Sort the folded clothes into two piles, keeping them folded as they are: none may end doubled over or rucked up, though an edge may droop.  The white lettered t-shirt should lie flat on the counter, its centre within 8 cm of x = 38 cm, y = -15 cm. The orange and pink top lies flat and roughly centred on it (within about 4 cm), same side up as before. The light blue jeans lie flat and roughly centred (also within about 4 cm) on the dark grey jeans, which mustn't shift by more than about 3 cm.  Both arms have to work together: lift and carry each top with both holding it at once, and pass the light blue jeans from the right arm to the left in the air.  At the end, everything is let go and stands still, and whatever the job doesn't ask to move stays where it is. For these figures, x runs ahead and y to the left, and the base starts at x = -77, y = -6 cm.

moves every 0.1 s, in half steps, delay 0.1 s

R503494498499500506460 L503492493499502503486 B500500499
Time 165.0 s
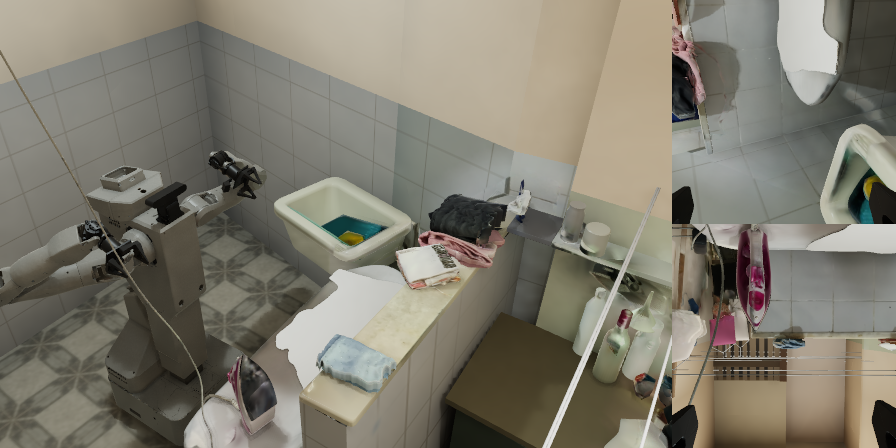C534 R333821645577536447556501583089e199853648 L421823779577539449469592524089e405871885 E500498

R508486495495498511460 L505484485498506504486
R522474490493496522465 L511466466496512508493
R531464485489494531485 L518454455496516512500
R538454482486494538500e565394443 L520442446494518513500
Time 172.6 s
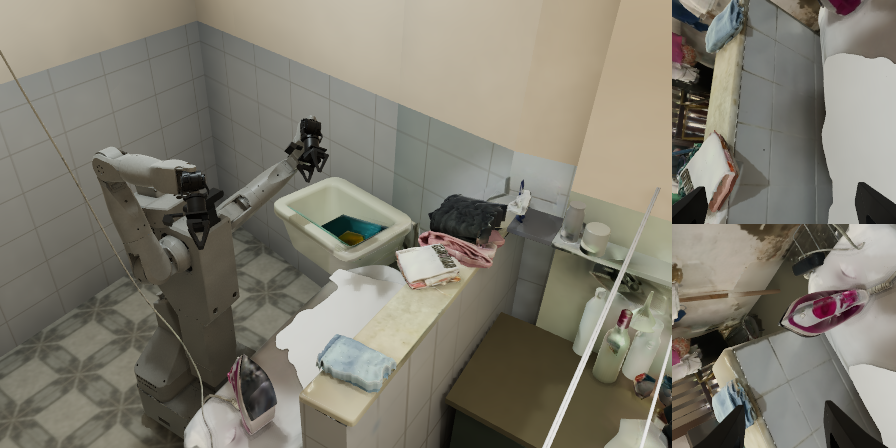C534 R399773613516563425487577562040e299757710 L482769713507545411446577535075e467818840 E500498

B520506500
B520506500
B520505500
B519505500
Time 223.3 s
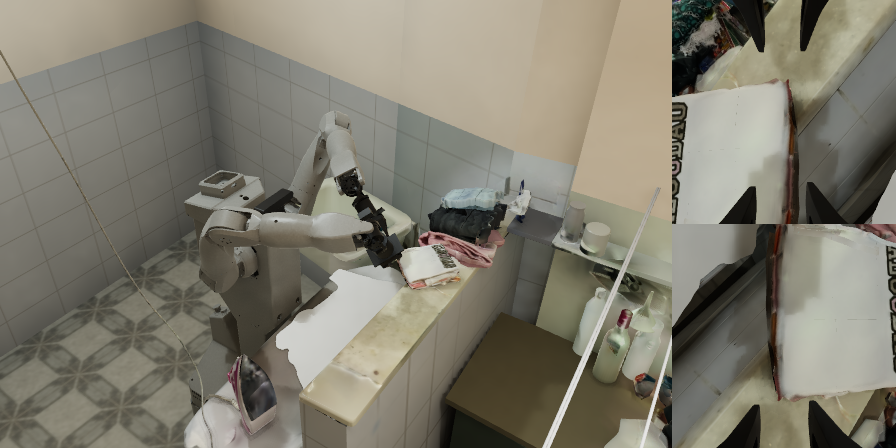C534 R548790617540579546584448516025e420760612 L543788640551560438417553483025e506754782 E500498

R501496502
R500496500
R500496500
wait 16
R508512502 L509514503
R517528503 L516532506
R527550504 L526556514e496496505
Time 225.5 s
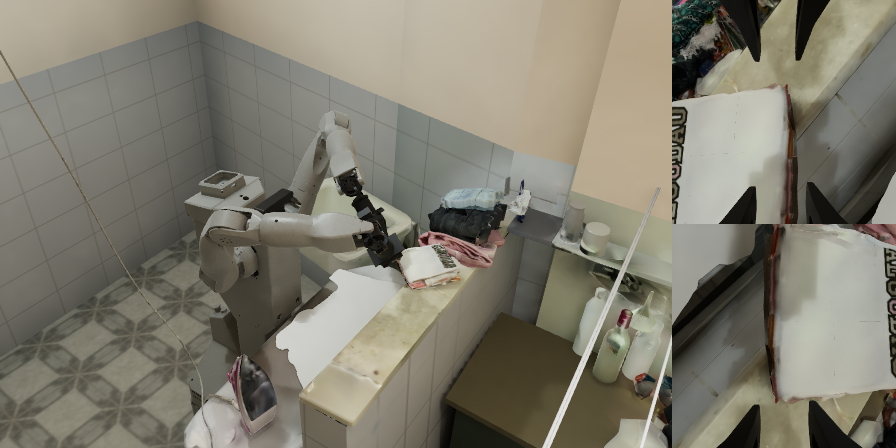C534 R549790617540579546584448516025e421760612 L542787639550559437417553483025e506754782 E500498

R529564504500498500500 L534570518501498502500e499498506
R526562502 L527558515
R523554501 L512540507
R521540503 L517536508501500497500
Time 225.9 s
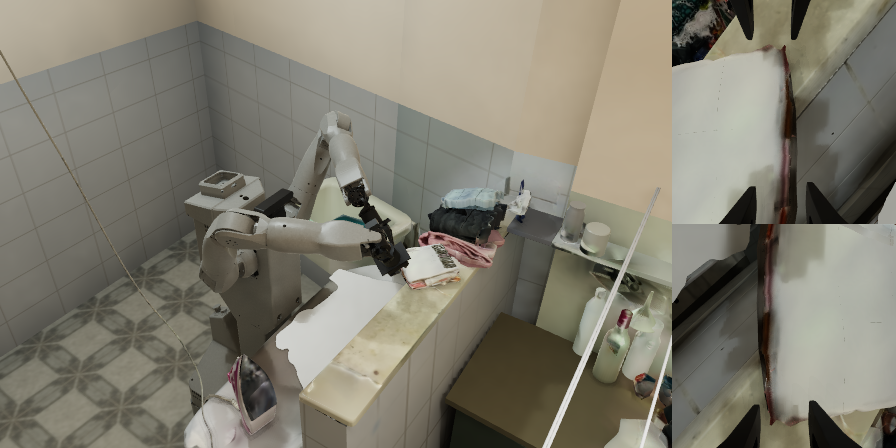C534 R555800618541578547583446517025e425761611 L548800642551559437417552482025e507755783 E500498

R519534504 L519534511
R514528503e515510490 L521534510
R509520499e508510487 L512520507
R510516500 L511512505e497496499
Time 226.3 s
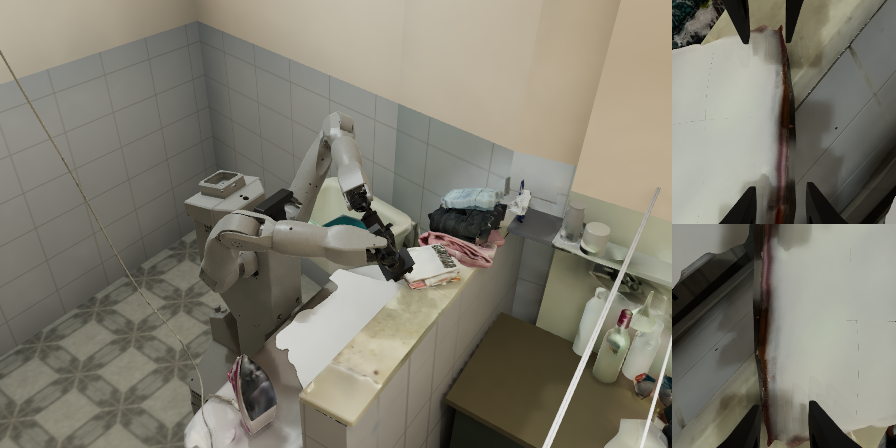C534 R558805619541579546583447518025e429763611 L551805643551559437417553482025e509756783 E500498

R511512498 L513510505e497496499
R511512498 L516512506
R511514498 L509510503
R512510499 L509510503
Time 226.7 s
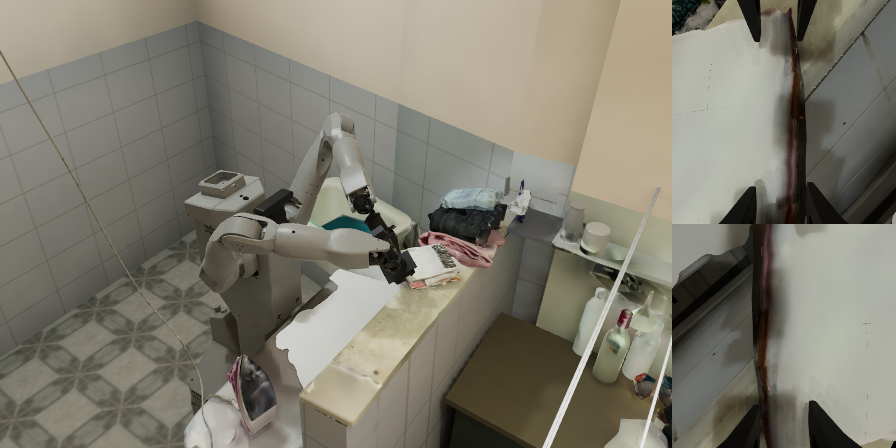C534 R560808620540578547583447518025e430764610 L554807643552558438418554482025e510756783 E500498

R510510500 L507510503
R509510499 L508512504
R503506498e503506491 L506510506
R503504498e503506491 L505506504
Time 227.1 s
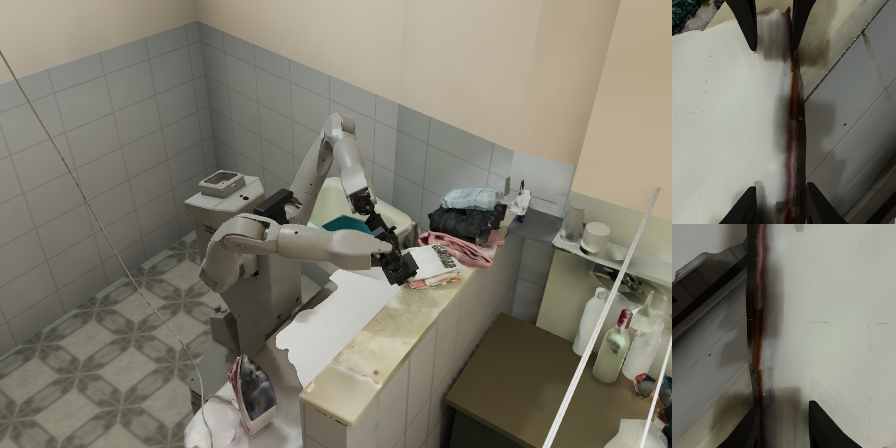C534 R561810620540579547583447518025e432765610 L554808643552558437418554482025e510756783 E500498

L505504504
L505504504
L505504504
L503502505
L502502503
hold
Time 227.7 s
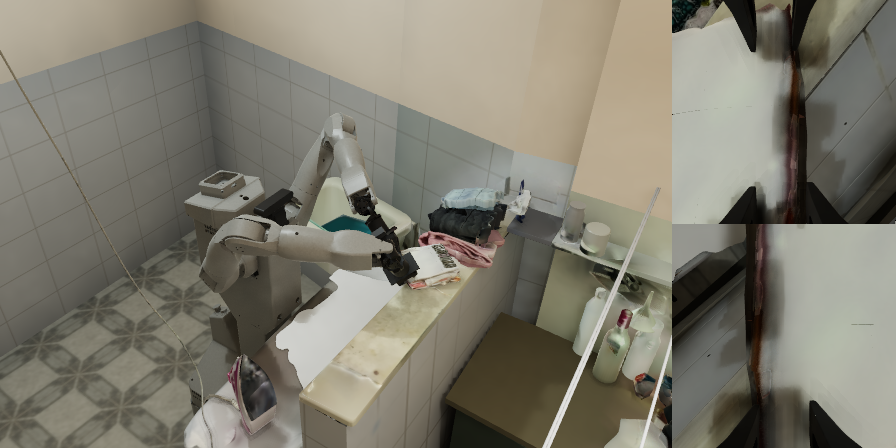C534 R562810620540579547583447518025e432766609 L555809643552558437418554482025e510757783 E500498

hold
hold
R500498500500498500475 L501500502500498500474
R500498500500498500475 L500500500500498500474
R500500500500500500485 L494502499501500502487
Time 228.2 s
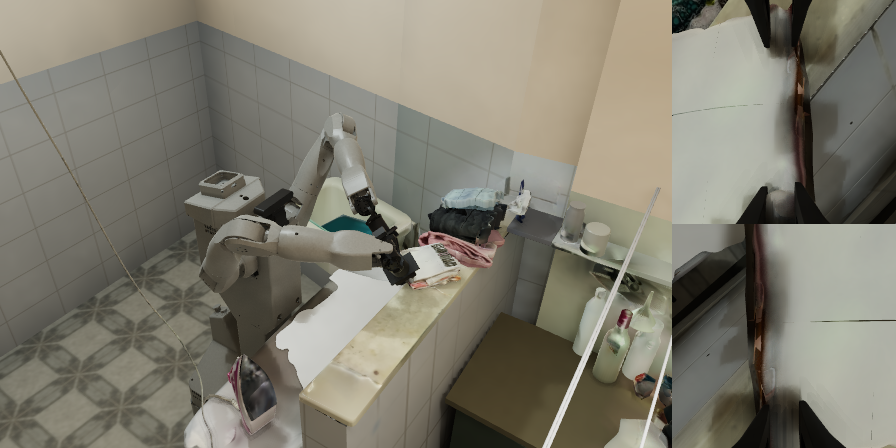C534 R562810620540579547583447518015e432766609 L556809644553557438418555481014e511757783 E500498

R500498500500500500490 L497498499501500502487
R502494499500500500490 L497496499501500502487
R502494499499500498490 L497496499
L497496499
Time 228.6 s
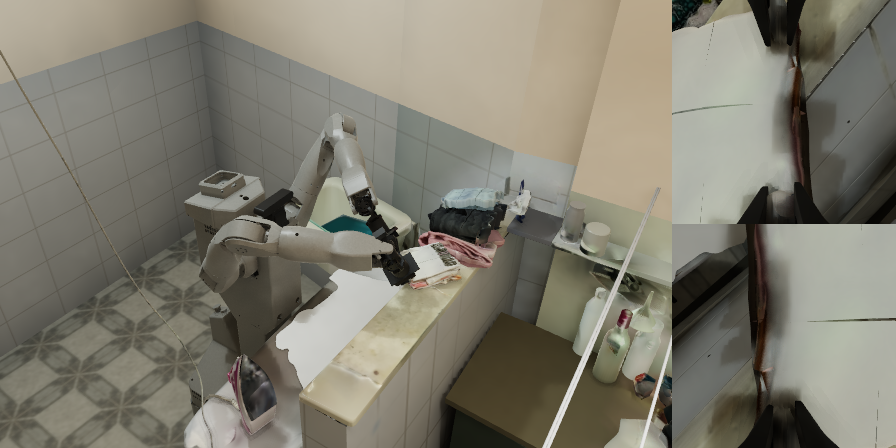C534 R562810620540579548583447518011e432766609 L555809644552558438418554481013e511757783 E500498

R499496498 L497496499
R501496497 L498496501
R500496500
hold
R500496500
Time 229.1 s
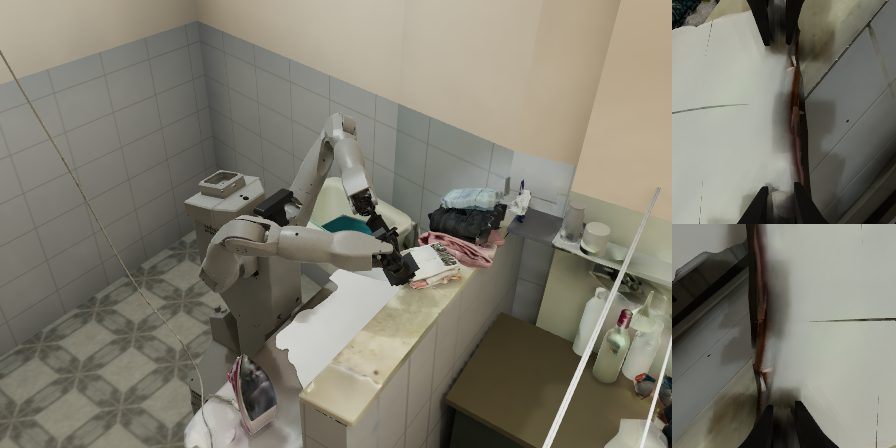C534 R562810620540579547583447519011e432766609 L555809644552559438418553481013e511757783 E500498

R500496500
hold
hold
hold
R500496500
R499496498
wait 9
R502492499 L502492499
R503488501 L502488499
R504474499 L504474499
R507462500 L507462500
R511450502 L513450501
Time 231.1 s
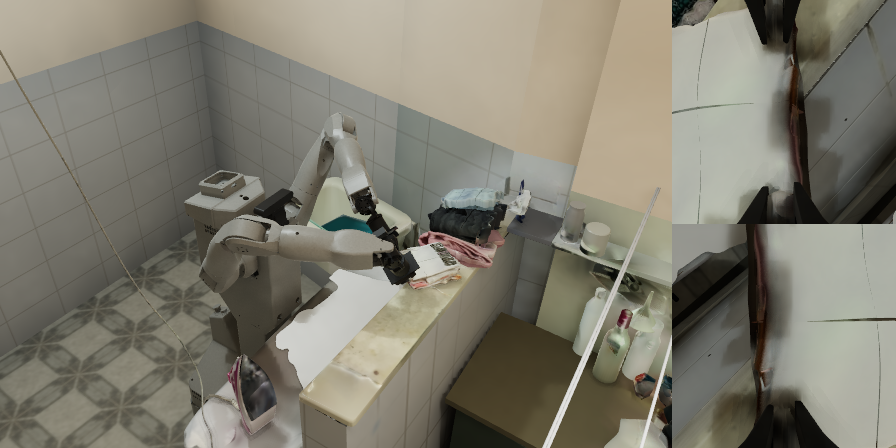C534 R562809620539579547583448519011e433766610 L555808644551560438417552482013e510757783 E500498

R513448501 L514446503
R511458502 L513456501
R510468500 L510468500
R504482499 L506482501e483488500
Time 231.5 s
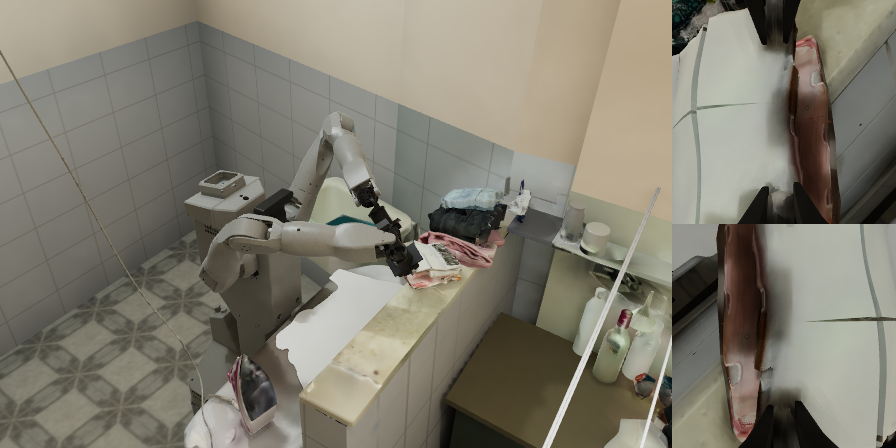C534 R564802621540579547583447519011e435766611 L557801645552560439417553481013e509756784 E500498

R502488499 L504488499e484488498
R502490499 L501488497
R502492499 L501490497
R502492499 L501490497
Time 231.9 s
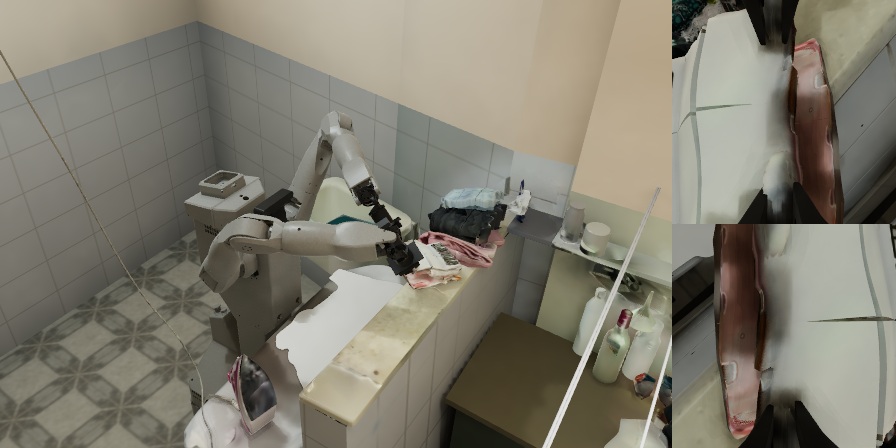C534 R564801621539579547583447519011e435766611 L557800644552560439417553482012e507755784 E500498

R500492500 L501490497
R500494500 L501492497
R500494500 L500492500
R500494500 L500494500
R500496500 L500494500
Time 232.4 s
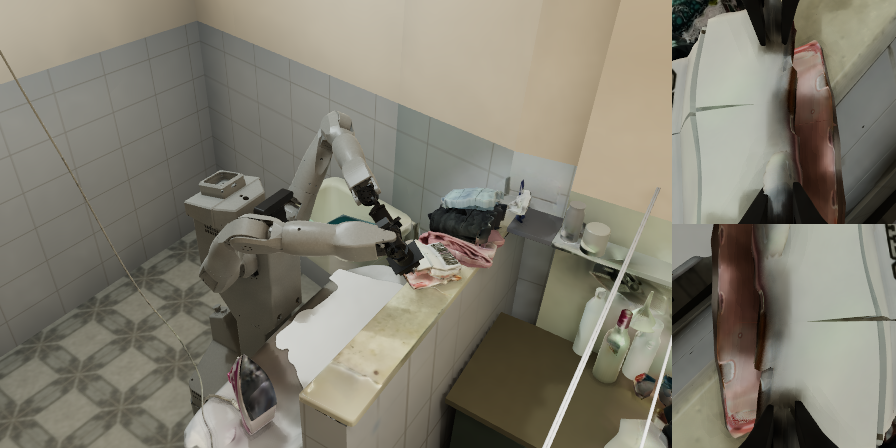C534 R564800621540579547583447519011e435766611 L558800644552559438417553482012e507755784 E500498

L500496500
L500496500
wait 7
L500496500
hold
hold
hold
hold
hold
R506484501 L508484502
R511470502 L514470503
R531438506 L529440507
R543418510500502500490 L541418511500500500490
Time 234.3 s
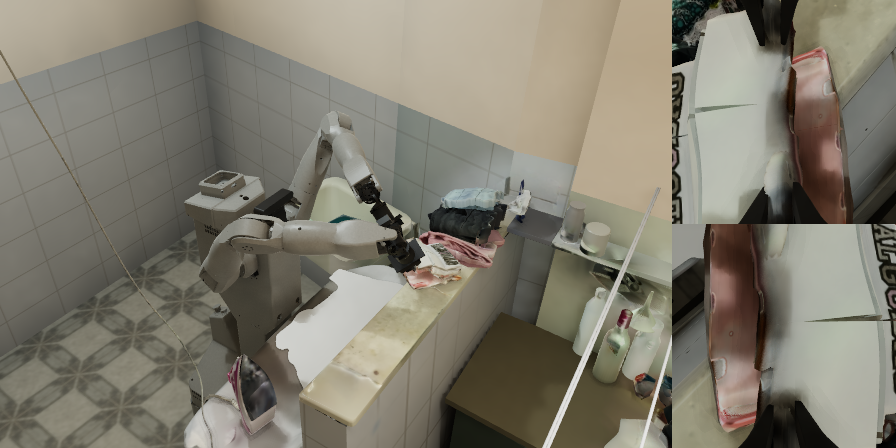C534 R565796621539579547583448518011e438767612 L559796644551559438417553482012e507755784 E500498

R557404512499506498490 L559406516499504498490e482486498
R562406513499508498490 L568406519500506500490e484486494
R559410508499512498490 L569408509501510497490
R550418492499516498490 L562416495501514497490
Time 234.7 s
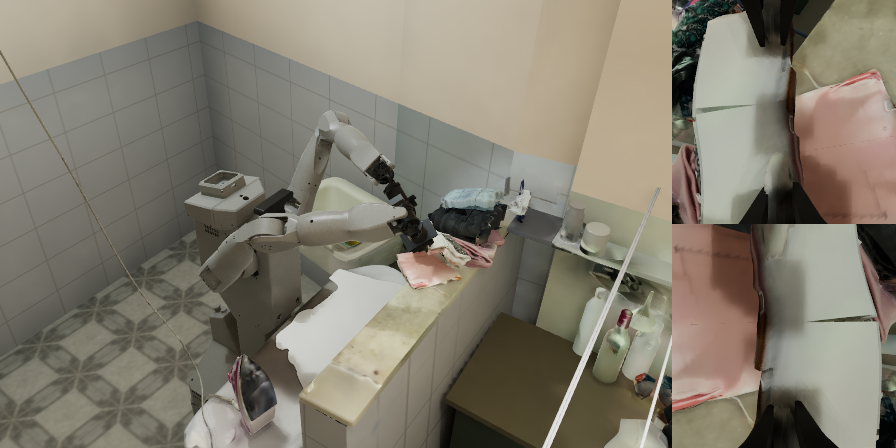C534 R575778623541579546584448514010e451771618 L569778647548559435417553486012e505754783 E500498

R523442463499522498490 L540440463498520501490
R504462445499526498490 L522460444501522502490
R485472435497524499490 L509474438500522500490e517496440
R477472431497522499490 L499476431499522498490
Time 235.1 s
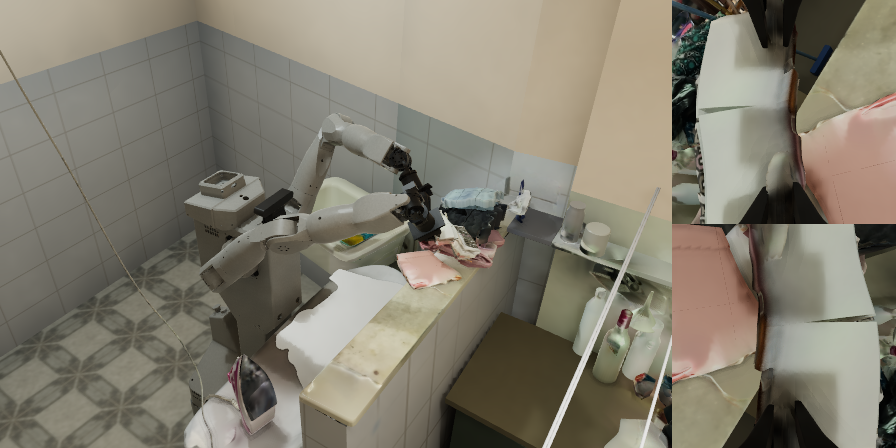C534 R579769619547579540585448504010e461776623 L577768643540559430415553496012e508754778 E500498

R473472431499522498490 L496476430499524498490
R472474427499524498490 L497478425502524499490
R482482452499516498490 L500490450500514500490
R482492452499514498490 L499500448502512499490e525510454
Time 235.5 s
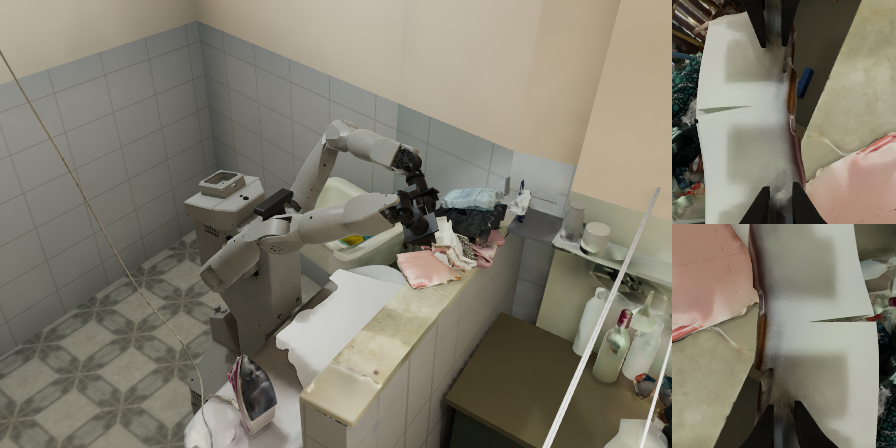C534 R575765606552579532585448490010e456773620 L576764630528559424416553510012e512755766 E500498

R480502446500516500490 L497504439500516500490
R475502428499520498490 L498506422498520501490
R481502450498512501490 L498508443500512500490
R480502453500510500490 L496512445502512499490
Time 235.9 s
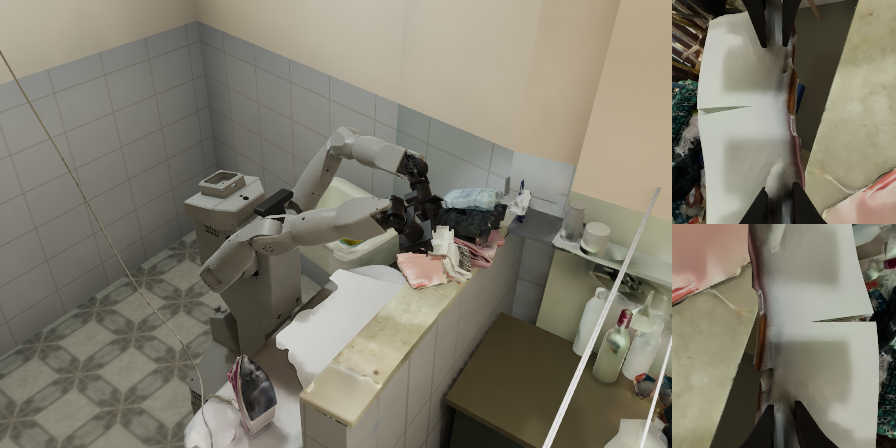C534 R570765593557579524582447479010e451771617 L575764617519559422418553520012e517758754 E500498

R480502449500514500490 L496506437500514500490
R478502435499518498490 L496504423500518500490
R481504450498512501490 L496508440500512500490
R482506452500510500490 L496510440499512498490e519526442
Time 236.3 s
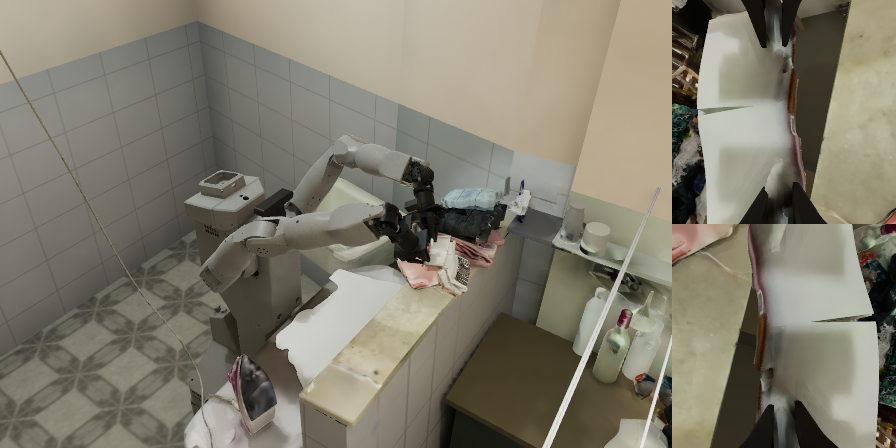C534 R567766583559579518580447471010e447771614 L574765606511560420420553529012e519762742 E500498

R481506450500512500490 L498510436499514498490
R479506437500518500490 L496508423498518501490
R482506452498512501490 L497512442500512500490
R485508460500510500490 L497510446499510498490
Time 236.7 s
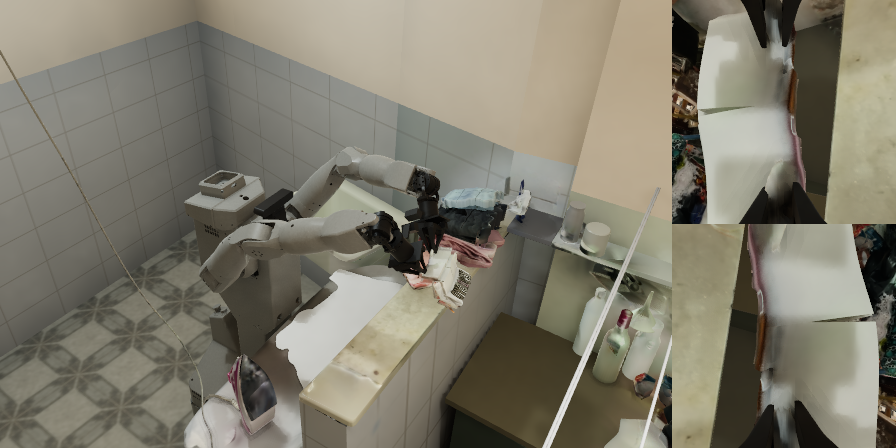C534 R563767572560579512576447463010e444771611 L572767594503560420424553537012e522767730 E500498

R486504466502508499490 L500506454499510498490
R488500465500510500490 L501500451499510498490
R486502466498508501490 L497504453500508500490
R489500473500506500490 L500506461500506500490
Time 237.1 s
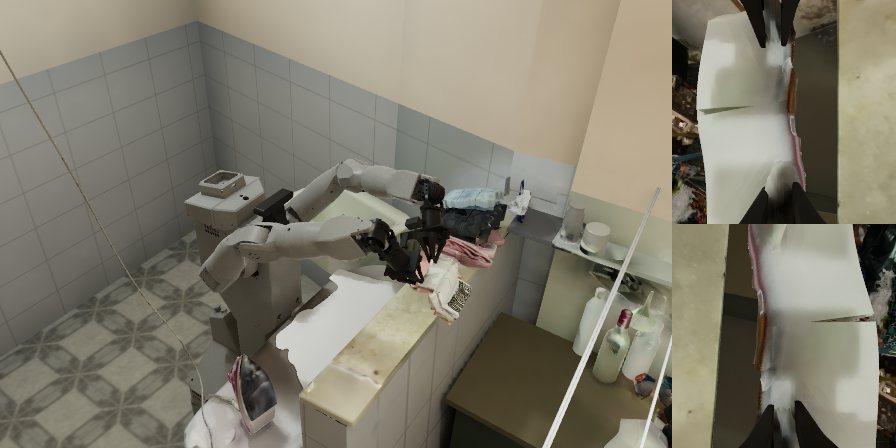C534 R560769564561579507574447458010e442772608 L571768586497560420427553543012e523773718 E500498

R493500483 L500506471
R495498489500502500490 L501502477499504498490
R497498492 L504502481
R497500492500502500490 L505498482497502499490
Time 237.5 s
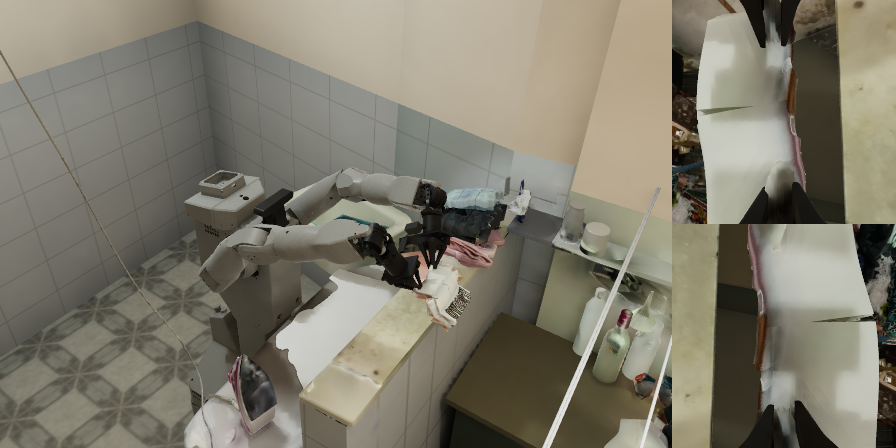C534 R559769560561579505572447455010e441773607 L570769581494560421429553546012e522778710 E500498

R496500491501502502490 L504502481497502499490
R494500492501502502490 L502500482499504498490
R497498495 L504500485
L505502489
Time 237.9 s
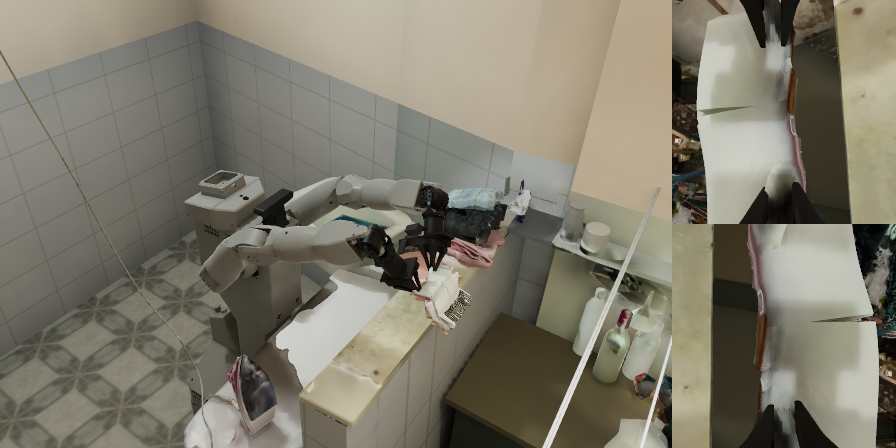C534 R558769557561579504571447453010e441773607 L570769578492560420430553547011e522782705 E500498

R499498503 L504502495
R502496506 L504500499
R503494508 L507496500
R501494509e501490509 L507496500
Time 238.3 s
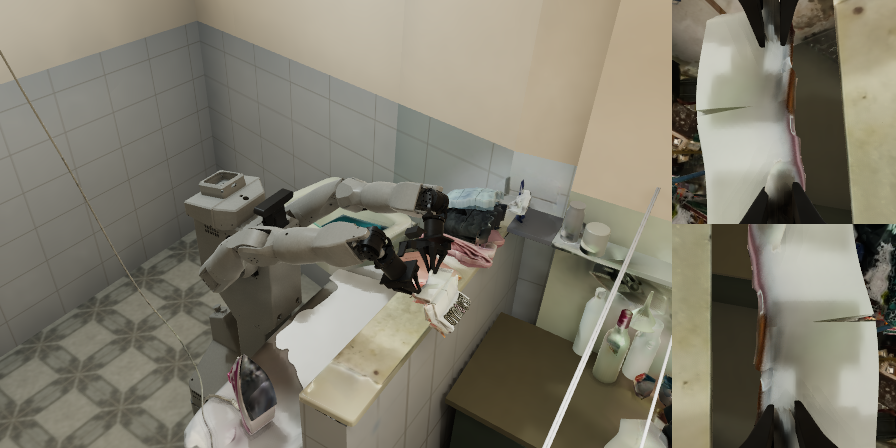C534 R558770556561579503571447453010e441773606 L570770577492560421430553548011e522783703 E500498

R502494511e500488510 L504498499
R499496506 L503496501
R501496504 L503496501
R502496506 L504496499
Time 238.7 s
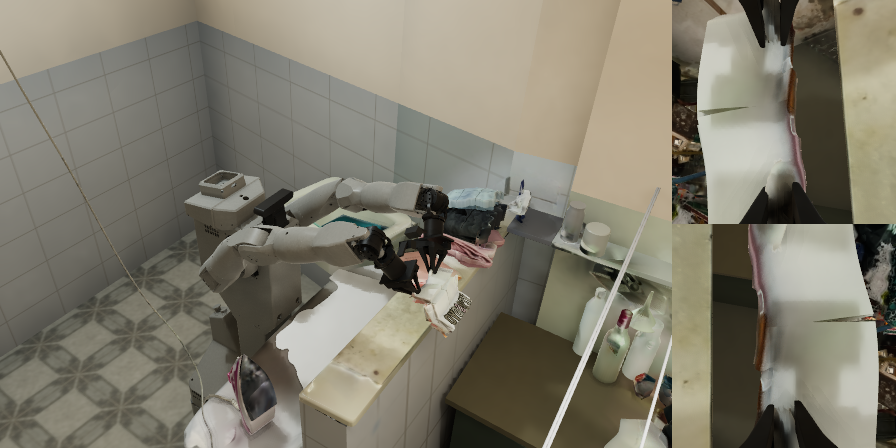C534 R558770556561579503571447453010e441773607 L570769577492560420430553548011e522783703 E500498

R501498504 L504498499
R499498503 L503496501
R498496501
R500496500
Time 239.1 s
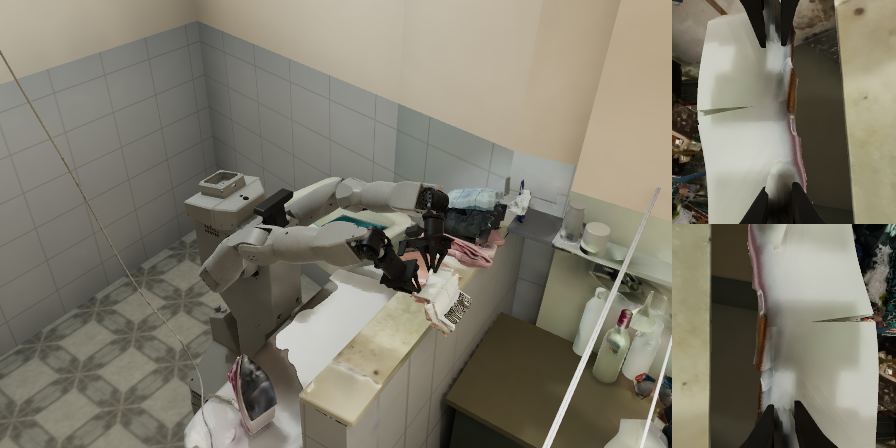C534 R558770556562579504571447453010e441773607 L570769577492560420430554547011e522783703 E500498

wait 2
R499508503502500503490 L500508500502500503490
R498518504503500505490 L498518501504500507490
R495542506508500512490 L495544503507500514490
R492562506511500517490 L493564504510500518490
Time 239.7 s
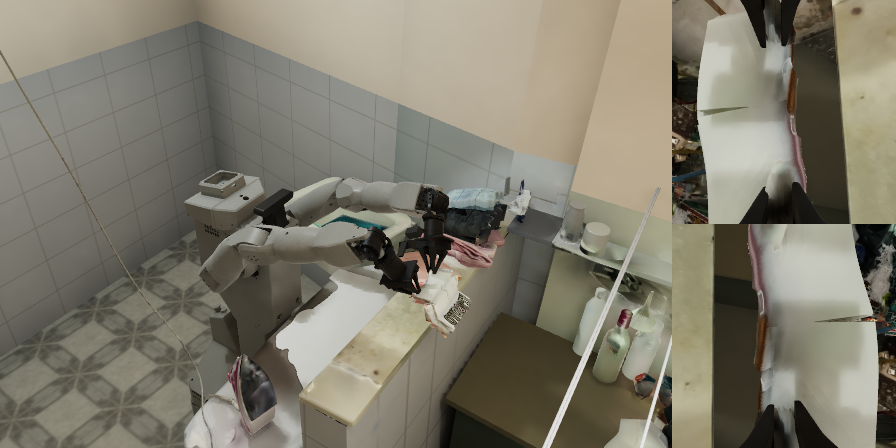C534 R558771556561579504571448453010e441773607 L570770577491560421429552548011e522783703 E500498

R485568513516500523490 L488570511516500523490
R478564517520500525490 L480564513518498526490
R464554525521500527490 L464554522519498528490
R452544533522500529490 L454546531519500528490
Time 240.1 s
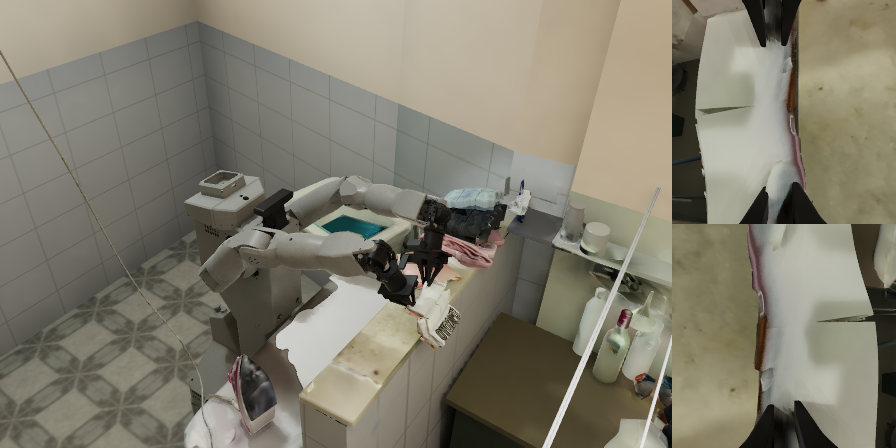C534 R554785559547588512578466448010e441774606 L566784579480566428421533552011e525783708 E500498

R445532540518500524490 L447536539517500525490
R442522542515500519490 L445528540513500520490
R452510533510500515490 L460518534509500513490
R455518530508500512490 L461524531510500510490
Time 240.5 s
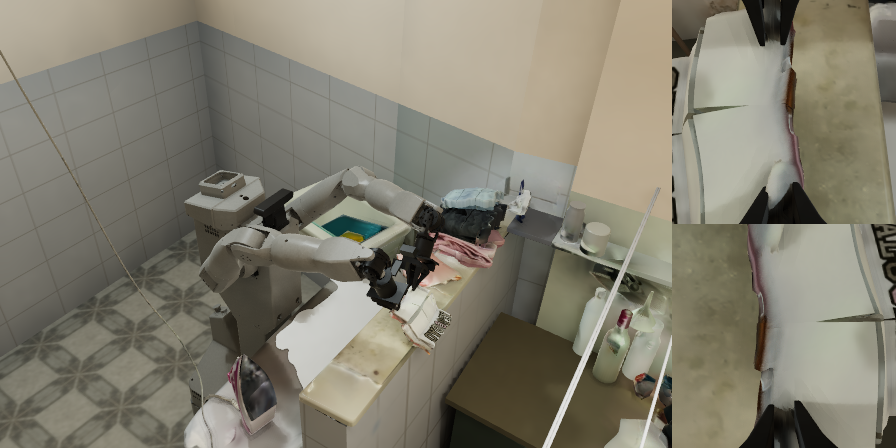C534 R545793565534592522582483445010e436771605 L557792585469569435418515555011e527779716 E500498

R452532533508500512490 L455534530508498509490
R456530532507500510490 L458532526507500510490
R459528528504502507490 L465532526503500505490
R462534526 L465536524e497476538
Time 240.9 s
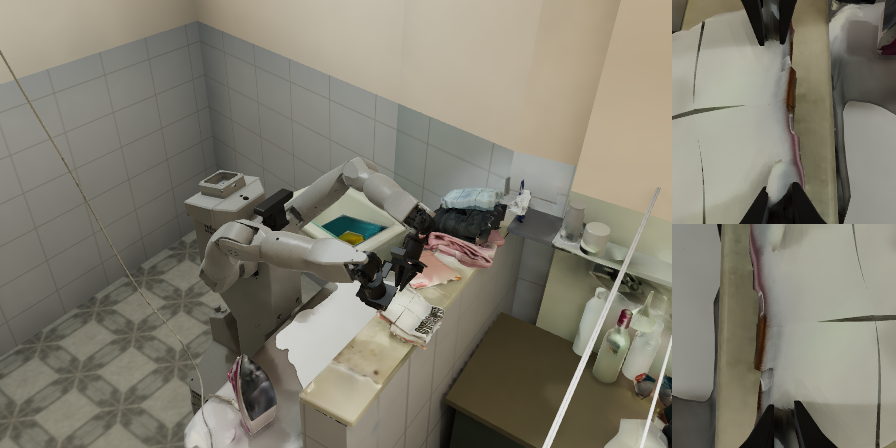C534 R536798570526593527583492445010e428767606 L548797591464570438417507556011e528775725 E500498

R465530524 L469534521504500502490e495478532
R474524518 L478528517
R480524513 L482526512
R480524513 L482526512
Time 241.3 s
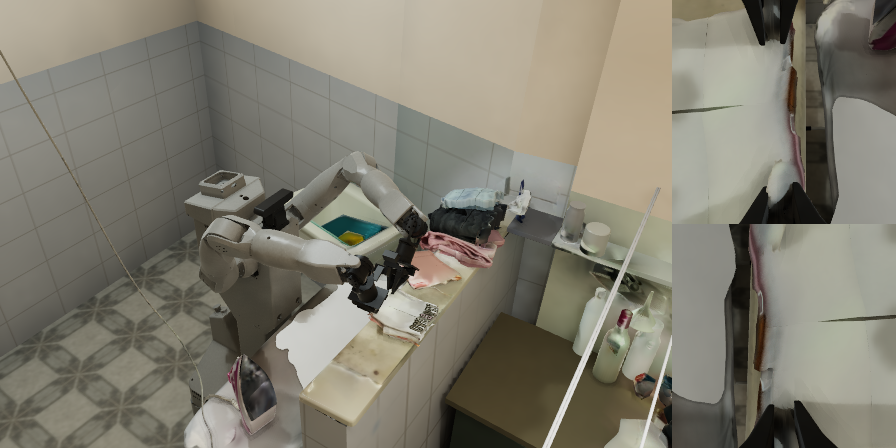C534 R530805574526593527583493445010e419763606 L542804595464570439417506556011e528772731 E500498

R485520510 L487520509
R485518510 L488518508
R485520510503500505490 L488520508
R483520511504500507490 L487520506
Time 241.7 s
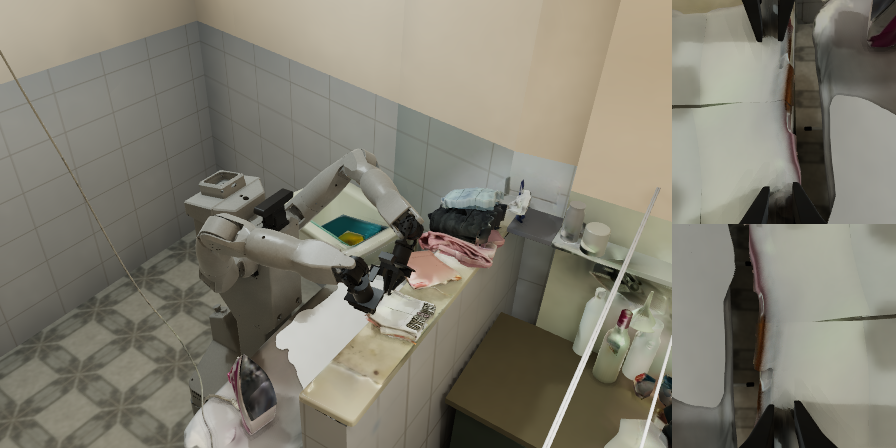C534 R528806576528592526583490445010e414762607 L540807597464570438417508556012e529771735 E500498

R483522511504500507490e495490506 L487522506
R486522512504500507490e496490508 L489520505
R486520512503500508490 L489520505
R485520513500498507490 L488520508e493490500
